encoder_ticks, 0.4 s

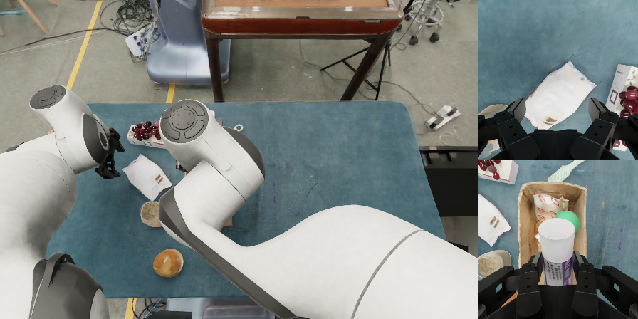R joints -45 11 81 -125 -20 133 -1, 477 68 260, 16 2 -99, 8 -100 -1, 37. L joints -38 20 50 -126 -22 137 -112, 536 367 148, 0 1 -100, 100 7 0, 78. Camera 236 -25 889, 40 2 -92, 4 -100 0
1540,2168,2971,630,1817,3563,2041,37,1616,2275,2622,612,1796,3608,778,78

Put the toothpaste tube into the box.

1692,2127,2806,487,1494,3817,2343,0,1616,2275,2622,612,1796,3608,778,78
